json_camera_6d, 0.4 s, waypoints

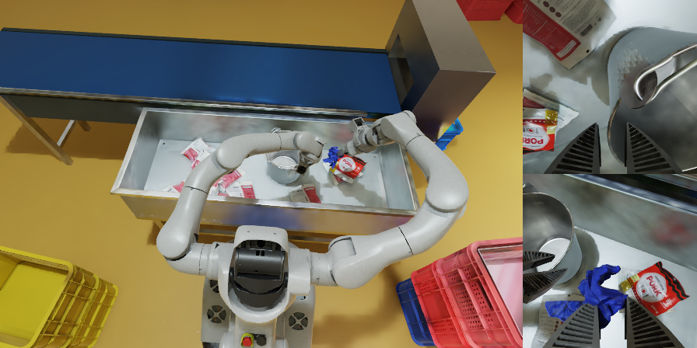R 362 -92 1242, -15 16 98, 95 -27 19, 33. L 219 -76 1342, 10 4 99, -88 -46 10, 33. Camera 1285, 1 -53 -85
{"right": {"position": [0.362, -0.092, 1.242], "rotation": [-0.291, -0.950, 0.111, 0.945, -0.268, 0.186], "gripper": 0.033}, "left": {"position": [0.219, -0.076, 1.342], "rotation": [-0.462, 0.887, 0.010, -0.882, -0.460, 0.105], "gripper": 0.033}}

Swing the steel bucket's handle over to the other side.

{"right": {"position": [0.362, -0.092, 1.242], "rotation": [-0.291, -0.950, 0.111, 0.945, -0.268, 0.186], "gripper": 0.000}, "left": {"position": [0.183, -0.099, 1.272], "rotation": [-0.355, 0.935, -0.015, -0.921, -0.347, 0.180], "gripper": 0.022}}
